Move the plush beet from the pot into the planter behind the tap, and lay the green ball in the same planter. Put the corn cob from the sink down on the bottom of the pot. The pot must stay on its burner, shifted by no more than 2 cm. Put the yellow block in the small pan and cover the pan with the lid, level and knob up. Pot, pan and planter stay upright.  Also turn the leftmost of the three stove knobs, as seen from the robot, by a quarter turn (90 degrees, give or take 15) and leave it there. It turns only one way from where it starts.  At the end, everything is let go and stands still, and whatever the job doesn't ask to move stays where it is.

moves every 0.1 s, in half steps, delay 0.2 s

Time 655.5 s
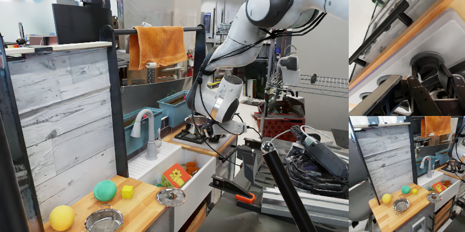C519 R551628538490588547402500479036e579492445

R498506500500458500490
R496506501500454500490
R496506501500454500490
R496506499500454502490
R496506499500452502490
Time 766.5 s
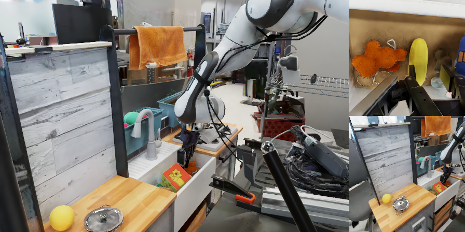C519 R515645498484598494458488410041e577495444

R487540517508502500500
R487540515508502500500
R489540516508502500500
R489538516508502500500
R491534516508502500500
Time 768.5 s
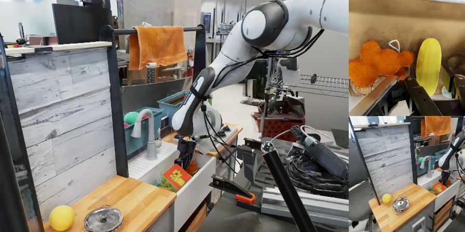C519 R512654501483599498457491410041e574506443

R502498498
R501498496
R501498496
R501498496
R501498496
R501498496
R501498496500500500460
R501498496500500500460
R502498498500500500461
R501498496500500500470
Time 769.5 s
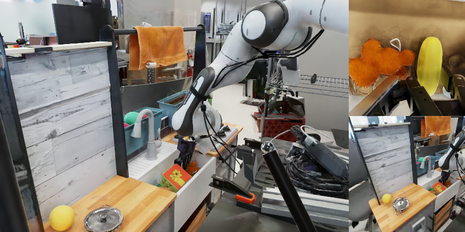C519 R512654501483599498457491410030e574506443

R502498498500500500473
R502498498500498500473
R502498498498498498473
R502498498
R502498498
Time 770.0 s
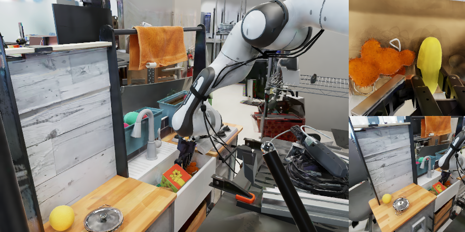C519 R512654501483599499457491410027e574506443

R502498498
R502498498
R502498498
R502498498
hold
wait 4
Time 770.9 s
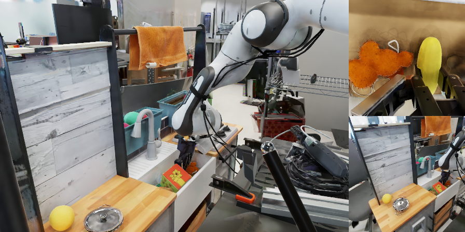C519 R513654500484599497457490410027e574505443

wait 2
R505480503
R507460503
R513426502
R520402498
R528378497
R536362495
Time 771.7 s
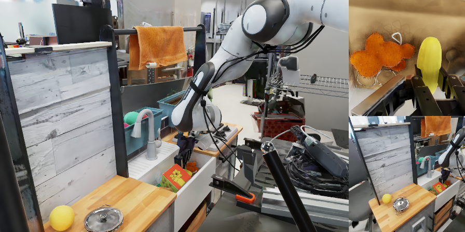C519 R512647502483599498458491410027e575499443

R543354500498504500490
R545352503500506500490
R549356511500510500490
R548362517502514498490
R549372533504518497490
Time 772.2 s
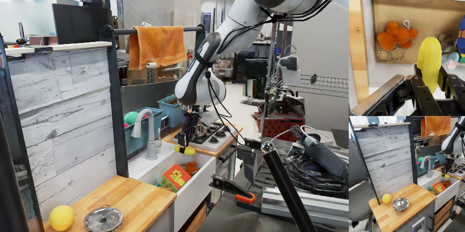C519 R517619507483599501456493411027e580477441

R546382548504522497490
R540408559504522497490
R533432567502522500490
R525456564502520500490
R515474577502520502490
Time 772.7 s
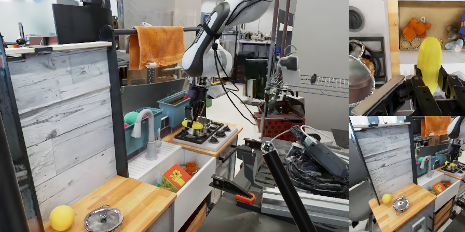C519 R525600517486599505449497414027e584465438

R511486586504520501490
R504494583502518502490
R502506591502516502490
R499514600504516501490
R497520588504514501490
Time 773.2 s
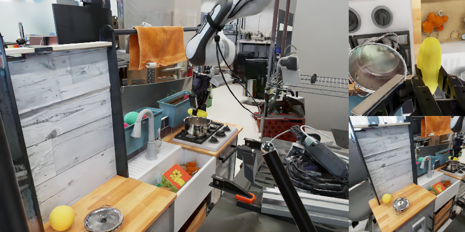C519 R530594530487599508442499419027e585465439

R496524593504516501490
R497526598504516501490
R495524580504514501490
R495536580504514501490
R497550578504514501490
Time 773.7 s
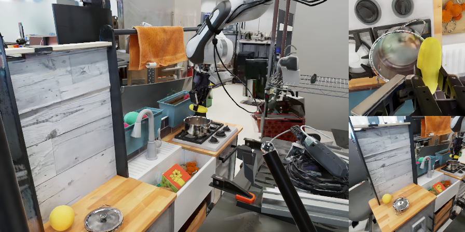C519 R532594544488599511437501422027e585474443

R495568566504512501490
R495584556502510502490
R494590540502508502490
R492588530502508502490
R490578522502506502490
